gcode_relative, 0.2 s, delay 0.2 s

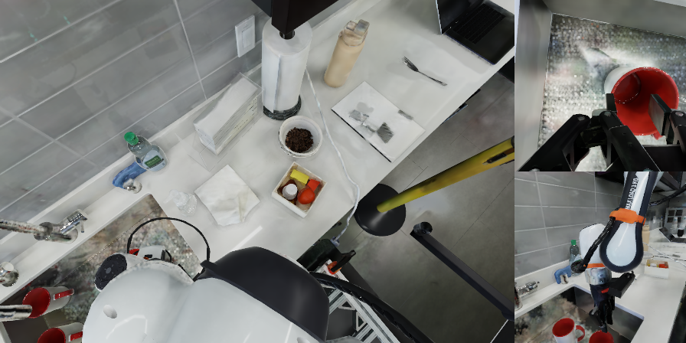R 317 191 -10, -20 4 -98, -19 98 7, 38. Camera 229 -60 849, 26 -21 -94, -61 -79 0

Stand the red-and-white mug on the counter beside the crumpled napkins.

G91 G1 X0.5 Y-5.7 Z0.0 A-0.2 B0.8 C-1.7 S38.0
